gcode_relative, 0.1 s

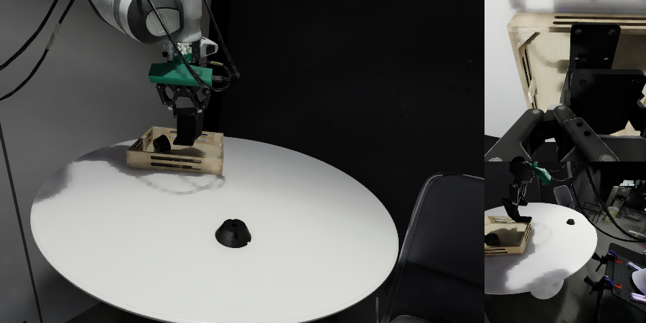R 732 119 167, 34 21 -92, -56 83 -2, 56. Camera 194 -374 319, 82 44 -36, 51 -85 12

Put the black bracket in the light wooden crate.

G91 G1 X10.7 Y1.5 Z-7.4 A0.0 B0.0 C0.0 S16.5
